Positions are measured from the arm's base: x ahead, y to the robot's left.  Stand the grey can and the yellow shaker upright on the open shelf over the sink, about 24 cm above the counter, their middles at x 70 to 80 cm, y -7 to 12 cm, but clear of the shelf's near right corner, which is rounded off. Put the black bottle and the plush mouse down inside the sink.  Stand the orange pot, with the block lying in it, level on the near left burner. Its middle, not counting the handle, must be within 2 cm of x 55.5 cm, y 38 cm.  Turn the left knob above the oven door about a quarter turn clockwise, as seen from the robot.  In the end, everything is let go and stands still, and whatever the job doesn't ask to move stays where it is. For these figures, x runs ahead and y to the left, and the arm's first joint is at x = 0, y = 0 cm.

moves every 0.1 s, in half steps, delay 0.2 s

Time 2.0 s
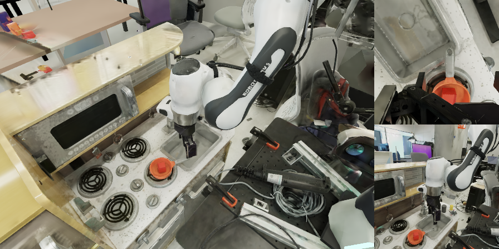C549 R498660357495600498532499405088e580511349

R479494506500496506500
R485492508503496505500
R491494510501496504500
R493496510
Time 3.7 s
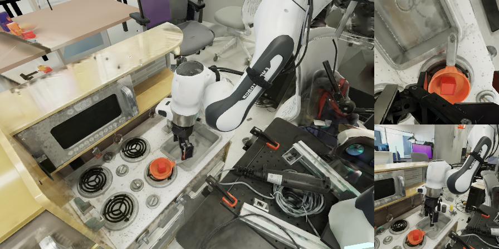C549 R494663358490599496536500407070e581518354

R490568499501508498485
R485558500503506499495
R487546502503506499500
R488538505503506499500
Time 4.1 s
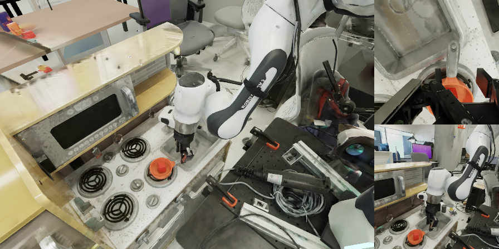C549 R494672357490599495535499406050e579524355

R492530506505506497500
R494526504505506497500
R494526504505506497500
R495524503503506499500
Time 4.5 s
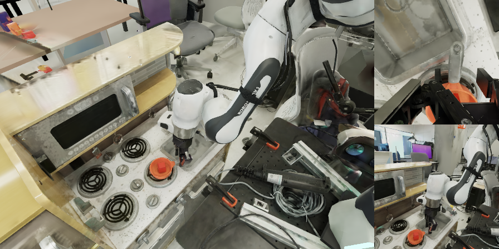C549 R493676357490599495535499406051e577528356

R495522503503506499500
R497518503503504499500
R497512503505504497500
R497508503505504497500
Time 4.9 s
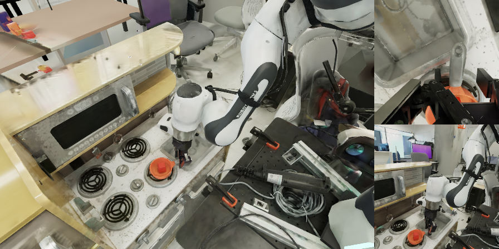C549 R493679357489599494534498406051e576530356

R497506503505504497500
R497504503503506497500
R499504504503506499500
R499502504
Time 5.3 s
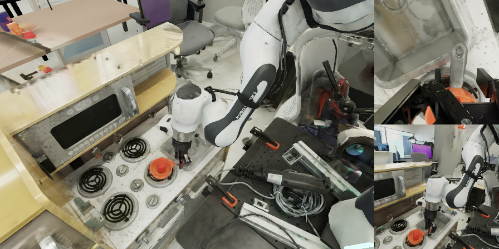C549 R493680357490599495535499406051e575531356

hold
hold
hold
R504496501
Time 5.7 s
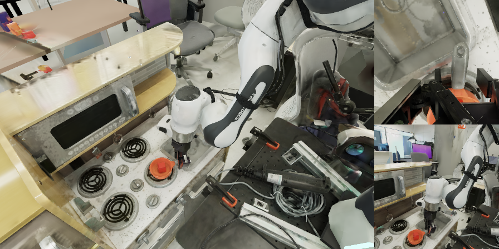C549 R492680357490599496533499405051e574531356

R504496501
R504496501
R502496501
R502496501
R502496501501500498460
R503496499501500498460
R503498499501500498460
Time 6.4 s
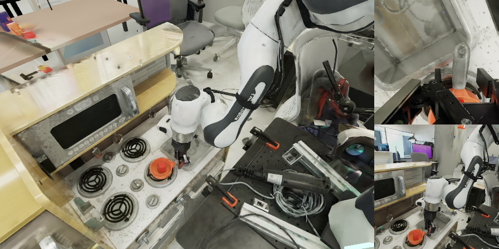C549 R492680357490599496532500405043e574531356

R503498497501500498462
R503498497501500498472
R503498497501500498481
R501470492501500498481
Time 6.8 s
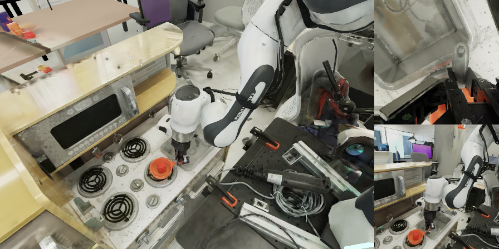C549 R492680358490599496532500405019e574530356

R497440489501500498481
R479438468501502498490
R462444448499504497490
R460462441499506497490
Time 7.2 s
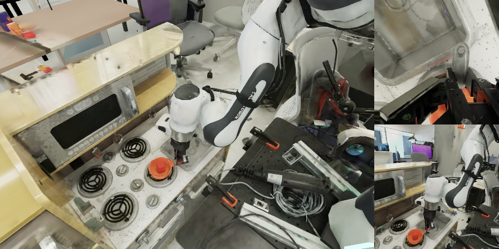C549 R490676356489599497533501406019e573528354

R453482432497508497490
R447494428497508497490
R442498427497508497490
R454500447499508497490
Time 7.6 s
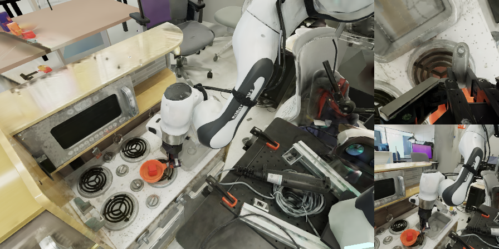C549 R484671346489599497531501405019e569524351

R448500452499508497490
R443502450499508497490
R434502443499510497490
R443504454498508499490
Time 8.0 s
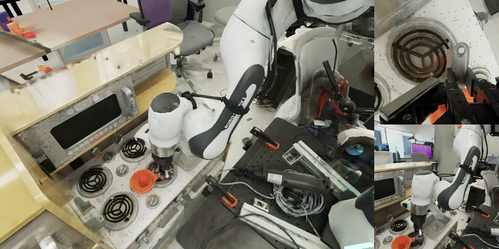C549 R477670337489599498529501404019e562524347

R441510449496508499490
R437516446496508499490
R436520444494510498490
R448520454494508498490
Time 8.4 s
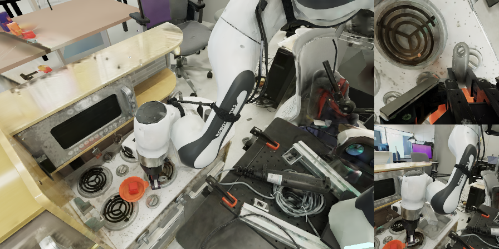C549 R469669327489599499526502403019e556524342

R452530459494506498490
R460536468494506498490
R462540473494506498490
R466542476494506498490
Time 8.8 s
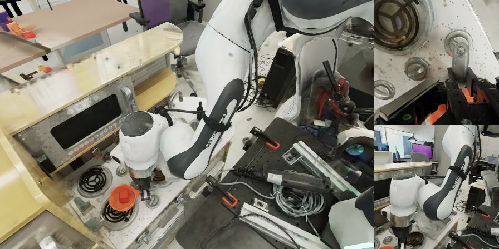C549 R464670321489599500525502403019e552527339

R471538484494504498490
R478538491496504499490
R482538496
R485538500
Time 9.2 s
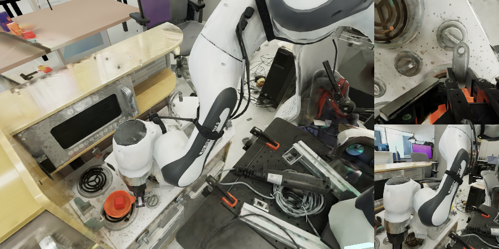C549 R460673318489599499524501403019e549530338

R485538500
R484540499
R485536500
R485532500
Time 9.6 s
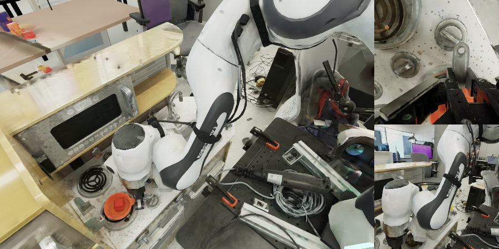C549 R460676317490599499524501403019e548532338

R487526500
R487522502
R489520503
R489520503
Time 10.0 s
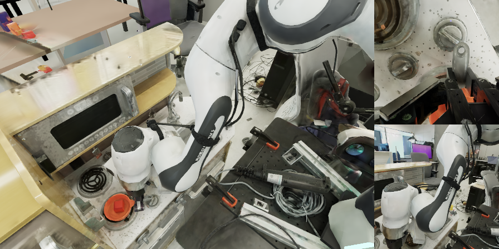C549 R460677317490599499524501403019e547534338

R491518501
R494514500
R496508499
hold
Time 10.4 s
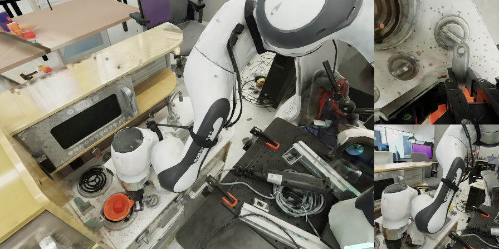C549 R459680317490599498522500402019e547536338

hold
hold
R502496501
R502496501
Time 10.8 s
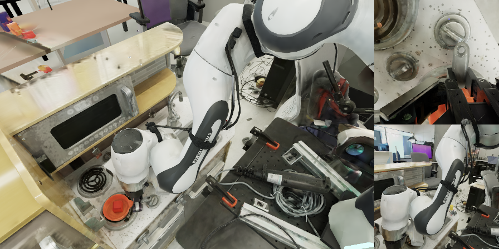C549 R458680317490599498522500402019e546537338

R502496501
R502496501
R502496501
R504496501
R504498501
R503498503
R503498503500500500518
